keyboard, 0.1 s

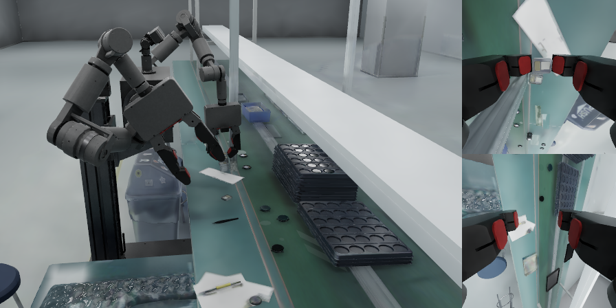R -87 508 1274, 54 83 11, 82 -55 12, 106. L -33 793 2125, 3 99 11, -98 5 -18, 18. Camera 879, 0 34 94, 100 0 0

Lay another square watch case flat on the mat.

L> d3 r1 s2 x9
